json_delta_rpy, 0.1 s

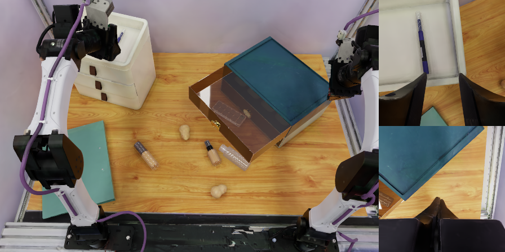R 362 -370 268, 47 -3 -88, -6 -100 0, 0. L 499 277 317, 79 -33 -52, -40 -92 -2, 43. Camera -155 30 960, 51 1 -86, 2 -100 0

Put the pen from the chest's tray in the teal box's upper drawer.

{"left": {"position": {"x": 7.7, "y": 3.0, "z": -2.0}, "rotation": {"roll": -0.2, "pitch": -0.1, "yaw": 1.3}, "grip": 0.50}}
